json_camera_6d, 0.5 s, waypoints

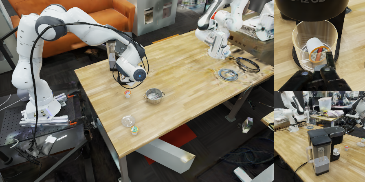R -33 -145 1280, -14 -19 97, 98 -14 12, 40. Camera 1029, -1 -70 -72
{"arm": {"position": [-0.033, -0.145, 1.280], "rotation": [-0.111, -0.973, -0.203, 0.984, -0.137, 0.118], "gripper": 0.040}}

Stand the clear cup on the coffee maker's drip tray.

{"arm": {"position": [-0.030, -0.142, 1.281], "rotation": [-0.110, -0.975, -0.194, 0.985, -0.134, 0.113], "gripper": 0.040}}
